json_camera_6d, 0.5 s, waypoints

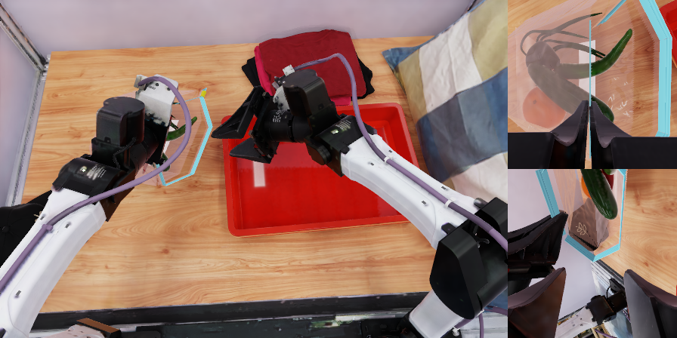R -49 -54 740, -81 -9 58, 48 49 73, 57. L -191 -68 760, 12 -48 87, 94 34 6, 1. Camera 866, 0 -40 -92
{"right": {"position": [-0.049, -0.054, 0.740], "rotation": [0.349, -0.867, 0.355, 0.475, 0.491, 0.730], "gripper": 0.057}, "left": {"position": [-0.191, -0.068, 0.760], "rotation": [0.325, -0.805, -0.497, 0.937, 0.343, 0.058], "gripper": 0.001}}

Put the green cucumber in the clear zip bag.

{"right": {"position": [-0.046, -0.049, 0.741], "rotation": [0.340, -0.869, 0.359, 0.489, 0.490, 0.722], "gripper": 0.057}, "left": {"position": [-0.232, -0.099, 0.729], "rotation": [0.424, -0.737, -0.526, 0.874, 0.485, 0.025], "gripper": 0.000}}
